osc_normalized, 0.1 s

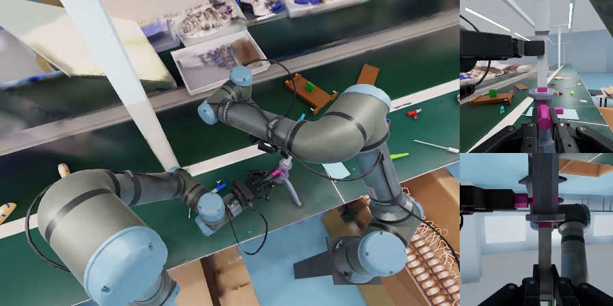R 314 -145 243, -82 -58 -1, 58 -82 0, 17. L 280 -110 148, 58 -82 1, -82 -58 -2, 18. Camera -80 39 1008, 46 1 -89, -1 -100 -2

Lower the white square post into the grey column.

[0.000, 0.000, 0.000, 0.000, 0.000, 0.000, 1.00, 0.001, -0.003, 0.000, 0.000, 0.000, 0.000, 1.00]
